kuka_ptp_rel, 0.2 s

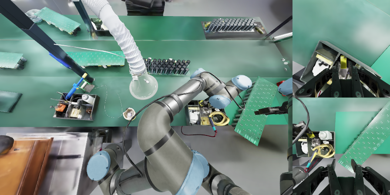R joints -133 -90 -102 -79 90 -43, 256 -676 243, 0 0 -100, -1 -100 0, 56. L joints -142 -136 -60 -76 89 -83, 369 -449 90, 0 0 -100, 51 -86 0, 36. Camera 163 10 789, 33 -1 -94, -1 -100 1

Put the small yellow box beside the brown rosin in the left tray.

R: GRIP(56.2)
L: PTP_REL {A1 -0.02, A2 -0.23, A3 -0.19, A4 0.43, A5 0.00, A6 -0.02}
L: GRIP(36.2)
